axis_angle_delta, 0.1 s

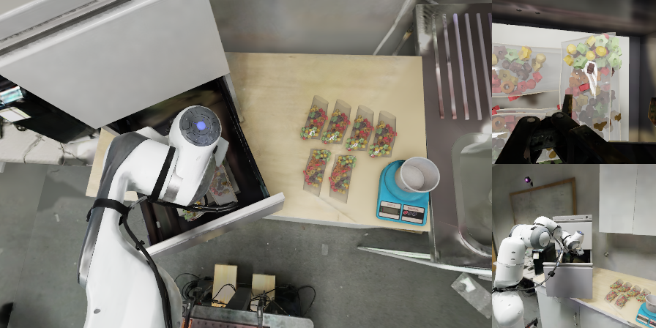R 663 65 246, 17 43 -89, 87 35 34, 78. Camera 438 -208 952, 24 12 -96, 3 -99 -11

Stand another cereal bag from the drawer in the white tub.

position: -1.7 -0.7 -0.6; rotation: -0.13 -0.98 -0.16 5.7; gripper: 7.7
